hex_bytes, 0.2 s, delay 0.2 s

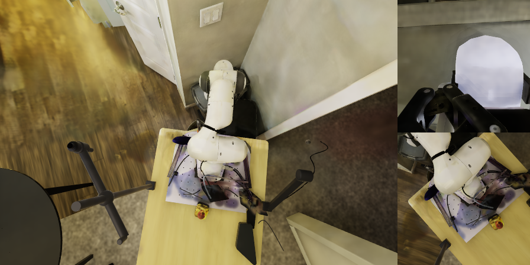R 164 1533 645, 12 99 6, -90 14 -42, 68. Camera 1208, 0 98 19, 100 0 0

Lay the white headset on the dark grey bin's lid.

7E97D37E38067F080900C
